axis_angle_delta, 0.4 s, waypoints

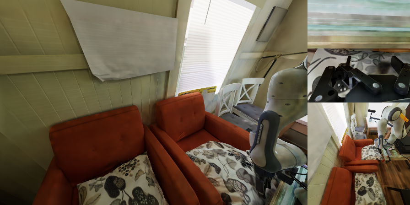R 108 15 -128, -50 9 -86, 3 100 9, 87. Camera 256 663 548, 73 -45 -52, -50 -86 3

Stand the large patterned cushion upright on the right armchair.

position: -0.3 0.1 -1.2; rotation: 0.70 0.20 -0.69 0.2; gripper: 8.8
